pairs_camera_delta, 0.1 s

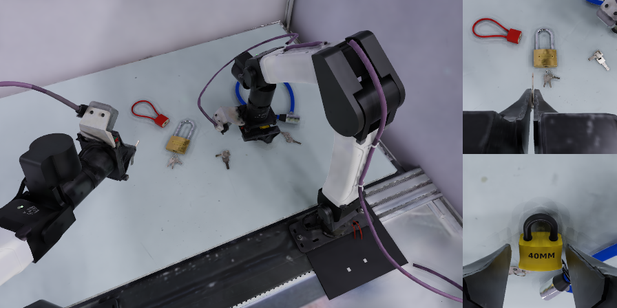R 89 -63 826, -10 55 83, -33 -81 49, 59. L -219 -13 622, 29 -58 76, 95 25 -17, 1. Camera 700, -1 -51 -86

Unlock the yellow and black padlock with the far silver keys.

R: position x=+0 y=+0 z=+0 rotation rx=+0.1 ry=+0.1 rz=+0.1 grip=-5 | L: position x=+0 y=+0 z=+0 grip=-1
